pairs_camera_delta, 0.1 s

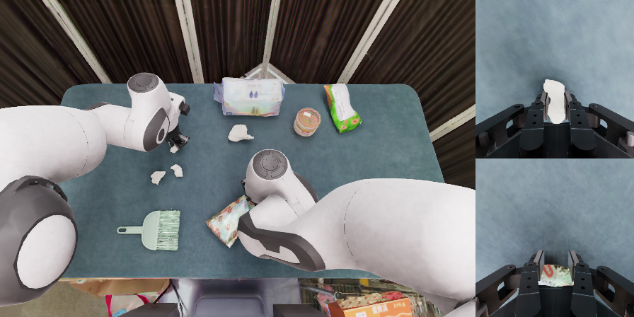R 61 135 808, -1 38 93, 69 68 -27, 32. L -217 -51 887, -1 38 93, 93 34 -14, 20. Camera 833, 1 -38 -93

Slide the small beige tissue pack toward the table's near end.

R: position x=+0 y=+0 z=+0 grip=+3 | L: position x=-1 y=+2 z=-3 rotation rx=-0.1 ry=-0.1 rz=+0.0 grip=-14
